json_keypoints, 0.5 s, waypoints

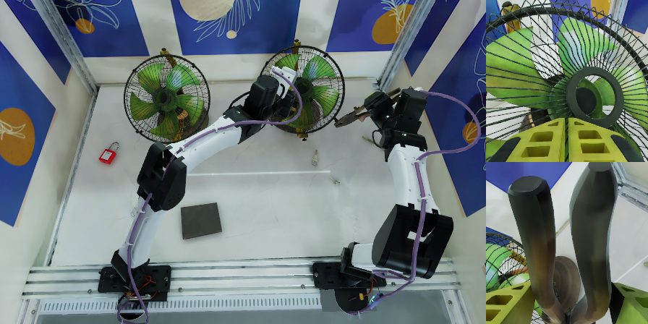R 416 -402 253, 88 -8 -47, -40 -66 -63, 50. L 492 -154 247, 76 -58 -30, -61 -79 1, 0. Camera -178 -13 962, 51 0 -86, -2 -100 -2
{"right": {"points": [310.7, -392.3, 309.5, 430.2, -379.3, 275.0, 401.9, -425.3, 230.7]}, "left": {"points": [401.5, -84.8, 283.7, 486.2, -162.3, 247.4, 498.3, -146.4, 247.3]}}

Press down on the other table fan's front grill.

{"right": {"points": [331.1, -387.8, 286.3, 441.5, -389.6, 236.9, 429.0, -408.7, 218.4]}, "left": {"points": [402.1, -85.2, 278.2, 486.3, -160.6, 236.6, 498.2, -144.5, 236.5]}}
